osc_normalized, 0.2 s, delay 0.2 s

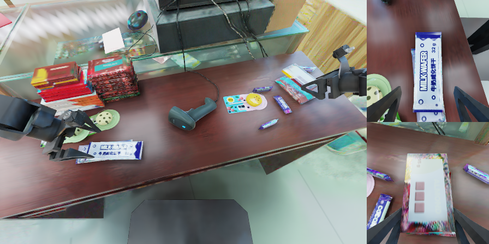R 614 -415 64, 62 34 -71, 47 -88 0, 67. L 395 276 71, 1 -57 -82, -100 -1 -1, 74. Base. Camera 218 28 483, 51 0 -86, 0 -100 0

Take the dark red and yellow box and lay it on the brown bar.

[0.000, -0.002, -0.001, -0.001, 0.002, -0.005, -0.20, 0.003, 0.002, -0.019, 0.000, 0.000, 0.000, -0.47, 0.000, 0.000, 0.000]
